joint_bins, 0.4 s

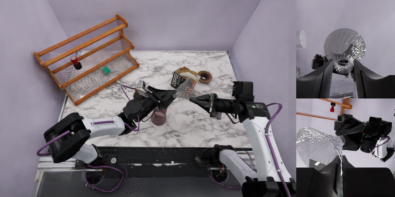R joints -4 52 51 -55 -59 113, 202 -153 276, 35 83 -43, -93 26 -25, 5. L joints -56 86 35 61 -6 -95, 238 -72 272, 64 -75 18, -3 20 98, 38. Camera -112 44 852, 49 -1 -87, -1 -100 0

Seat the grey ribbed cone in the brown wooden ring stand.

128 128 127 129 128 128 0 128 128 128 128 128 128 170
